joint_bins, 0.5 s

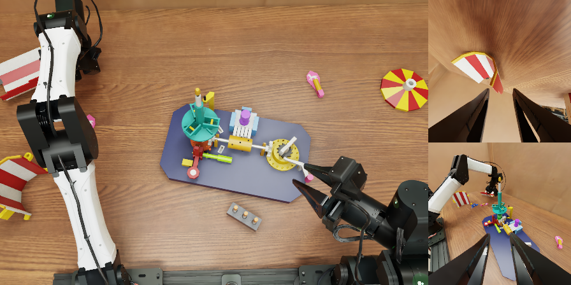R joints 1 22 30 -34 -46 -18, 183 -127 254, 62 72 -30, 76 -65 -1, 33. L joints 9 146 134 -69 -39 78, 499 440 83, 1 64 -77, -91 -31 -27, 39. Camera 30 36 886, 33 -1 -94, -2 -100 0

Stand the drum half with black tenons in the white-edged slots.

128 128 128 128 128 128 94 132 134 128 137 134 124 107
